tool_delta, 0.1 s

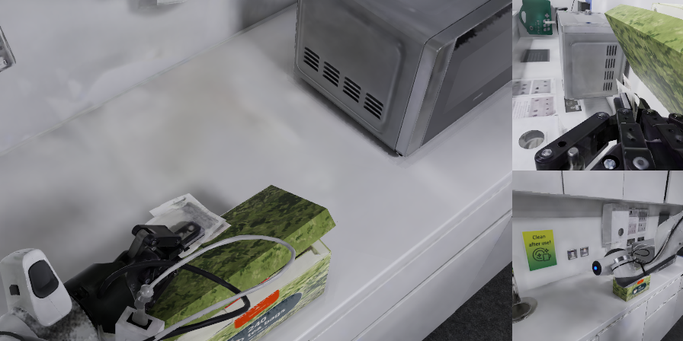R -76 591 366, 62 25 75, -15 97 -20, 7. Camera 805, 0 79 61, 100 0 0

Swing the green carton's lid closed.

R516517521499497499493
